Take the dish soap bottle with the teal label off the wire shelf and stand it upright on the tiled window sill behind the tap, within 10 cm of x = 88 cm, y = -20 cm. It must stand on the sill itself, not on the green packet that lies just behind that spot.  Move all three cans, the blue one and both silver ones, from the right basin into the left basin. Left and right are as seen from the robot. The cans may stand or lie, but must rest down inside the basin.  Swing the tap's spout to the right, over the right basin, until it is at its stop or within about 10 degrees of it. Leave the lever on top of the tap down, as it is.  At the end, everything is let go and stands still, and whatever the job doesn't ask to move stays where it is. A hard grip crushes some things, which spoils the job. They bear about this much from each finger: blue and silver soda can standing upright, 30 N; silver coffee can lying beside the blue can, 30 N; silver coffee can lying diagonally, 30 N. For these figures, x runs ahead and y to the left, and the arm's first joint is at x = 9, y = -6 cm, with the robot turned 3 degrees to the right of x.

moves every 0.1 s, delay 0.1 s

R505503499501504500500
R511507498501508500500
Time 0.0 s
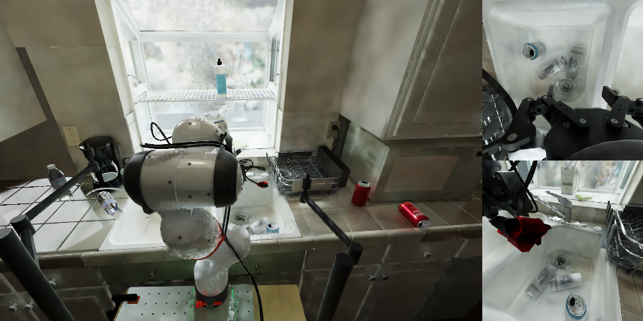C529 R490658459518598506402518491088e472560340

R521513497502515501500
R530519495503520501500
R536522494503524501500
R538524493503526501500
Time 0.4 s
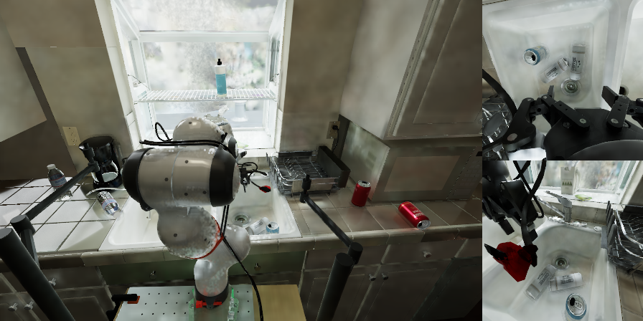C529 R496662458517598505402517508088e471560342

R538524493503527501500
R538524493504527500500
R538523493504526500500
R538523493503526500500
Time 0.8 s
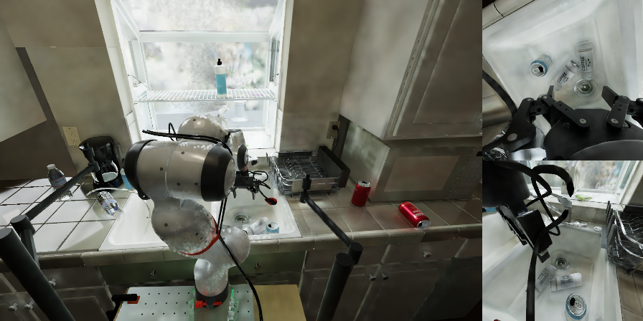C529 R507669456517599504407514534088e469558347

R538523493503526500500
R538523493503527500500
R538524493503527500500
R538524493503527500500
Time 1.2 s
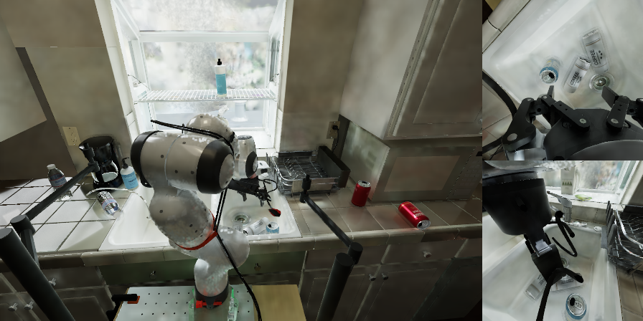C529 R518675454516599503419511558088e469557353

R536524493503526500500
R535524493503526500500
R531524494503526501500
R528523495502525501500
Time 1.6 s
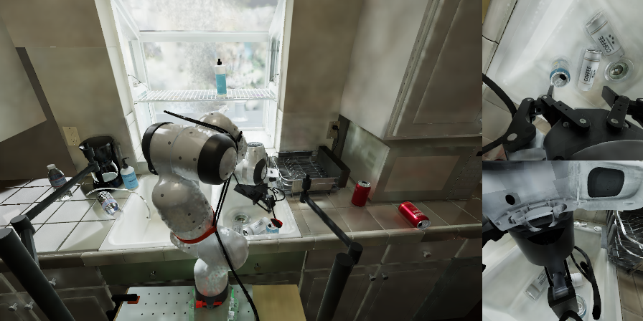C529 R528682453516599503437508577088e471555361

R520517497501519500500
R516516499501518500500
R514513501501517500500
R513512501501516500500
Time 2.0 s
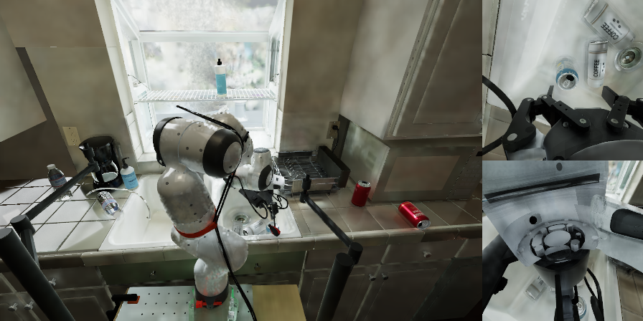C529 R532687451515599502452505588088e474555367

R511509500501512499500
R510509501501511499500
R508508501501511499500
R507509500501511500500
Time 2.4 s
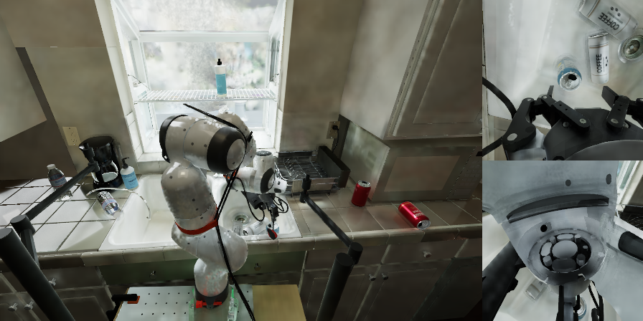C529 R534690451515599502463504593088e476555370

R507509500500511500500
R506509500500511500500
R505506501500508499500
R504503502500505499500
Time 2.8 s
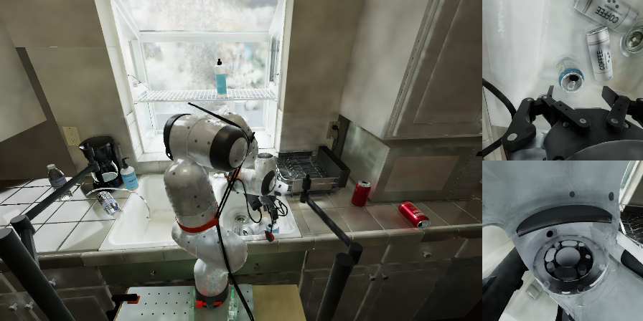C529 R535693451514599502472502596088e477555372

R504501501500503499500
R504500501
R504499501
R504500500
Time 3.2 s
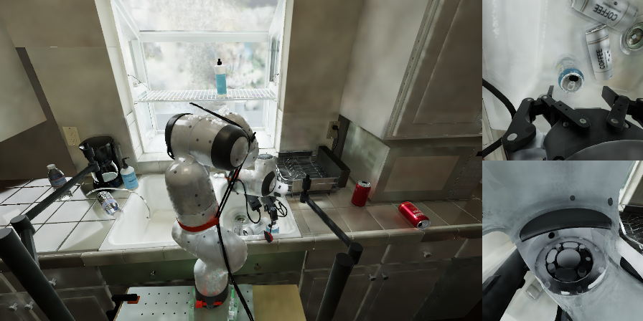C529 R535693451514599502474502597088e478555373

R503500500
hold
hold
hold
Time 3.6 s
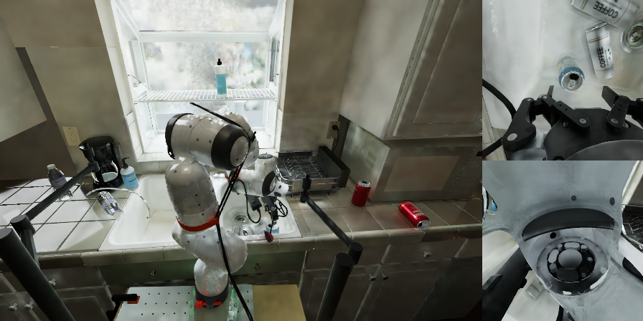C529 R536693451515599501475503597088e478555374

hold
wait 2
R502511499
R504523499
R505537498
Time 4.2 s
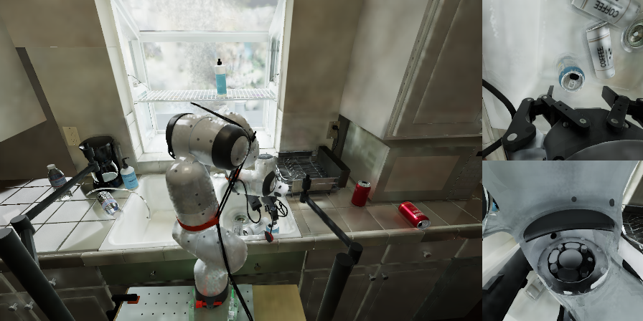C529 R536694451516599501475503597088e480555376

R506548498
R506552497
R505548498
R505541499
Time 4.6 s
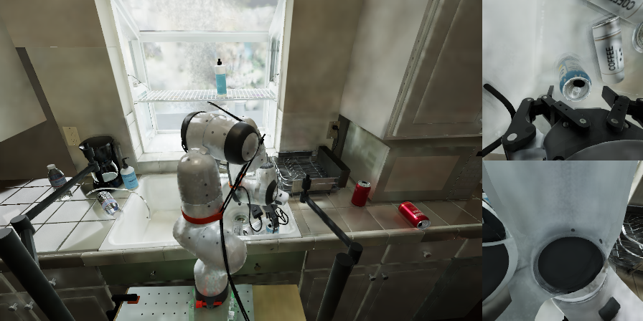C529 R538708451516599501474503597088e486558385

R505525501
R505513502
R505504501
R504499501
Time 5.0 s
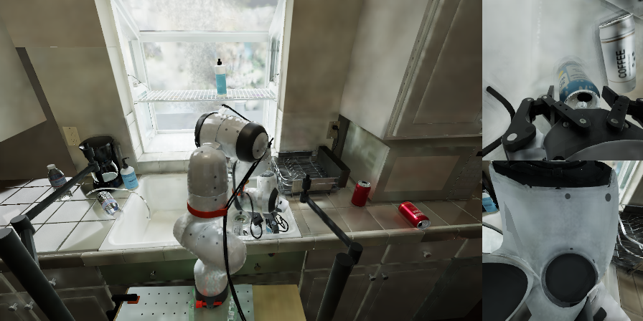C529 R538714451515599501474503597088e492560392

R504498499
R503498499
R502499499
hold
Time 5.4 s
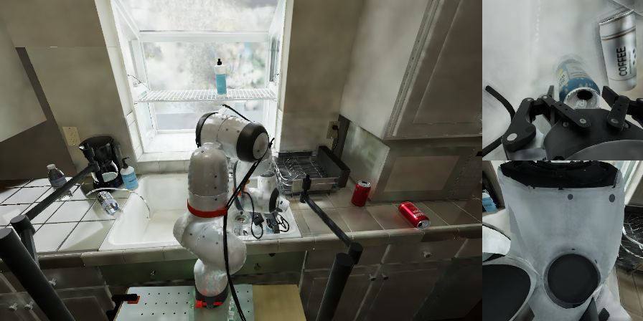C529 R539714451515599501475503597088e492560392

R499499500500500500479
R498499500500500500479
R498499500500500500482
R498499500500500500492
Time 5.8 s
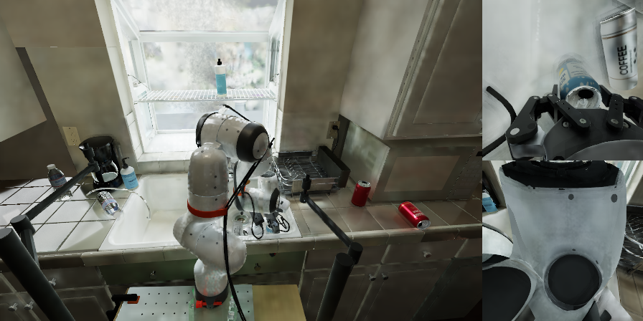C529 R539714451515599501475503597067e492560392

R498499499
R499499499
R498491499
R497484498
R494464498
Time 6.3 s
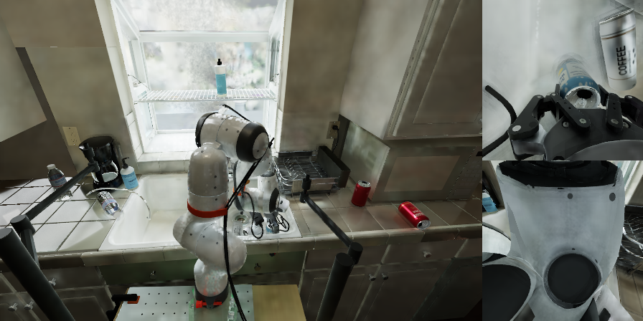C529 R540713452516599502475502597067e490559390

R489447496
R485431495
R482422493
R483440491
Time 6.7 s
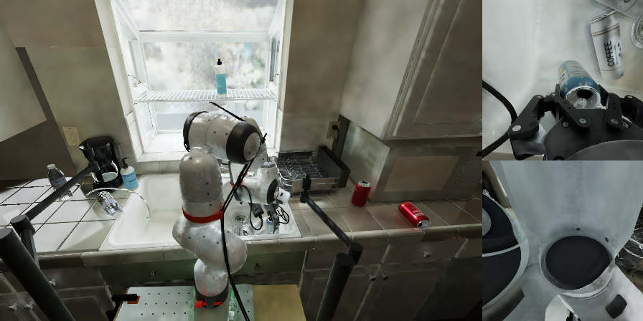C529 R539698453516599501477503597067e483557381

R486463490499497501500
R488485490499497502500
R491498491498498503500
R493502494498498503500
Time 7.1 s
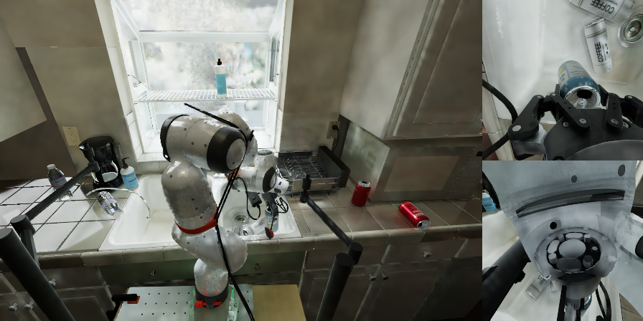C529 R537688452517598502477502597067e476555370

R494502496498498503500
R496500498
R498499499
hold
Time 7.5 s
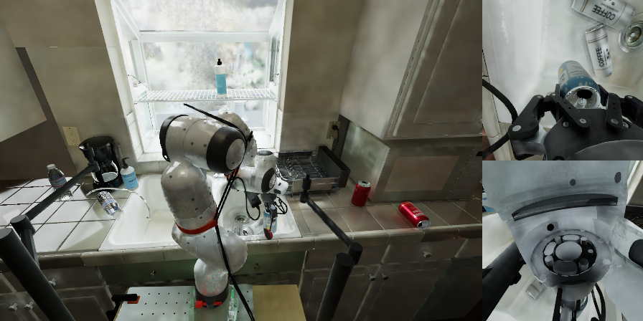C529 R535689451515599501475503597067e476555370

R502498499
R503498499
R503498500
R502498500
